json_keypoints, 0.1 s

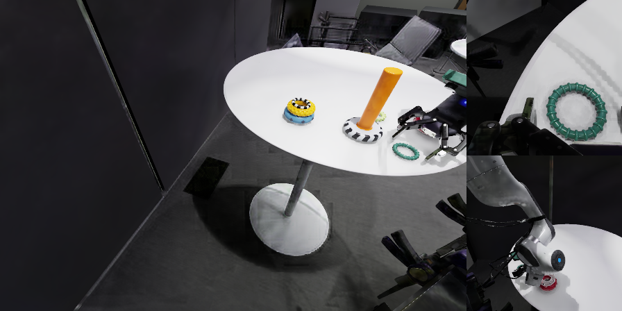R 426 -53 16, 0 77 -64, 100 0 0, 88. Camera 272 544 403, 63 -30 -72, -43 -90 0
{"arm": {"points": [426.1, -145.5, 92.8, 372.0, -53.1, 16.3, 480.0, -53.0, 16.2]}}

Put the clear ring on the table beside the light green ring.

{"arm": {"points": [433.0, -187.3, 129.0, 378.4, -95.0, 52.7, 486.4, -94.9, 51.9]}}
